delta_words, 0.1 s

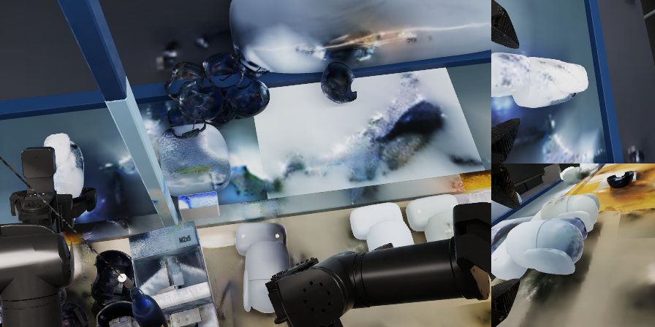R 247 932 252, 69 57 45, -61 79 -7, 92. L -375 921 380, -22 74 63, 97 18 13, 92. Camera 1014, 0 90 43, 100 0 0

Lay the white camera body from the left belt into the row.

R right 0 tipaway 0 open 1 L left 9 down 29 away 20 tipright 1
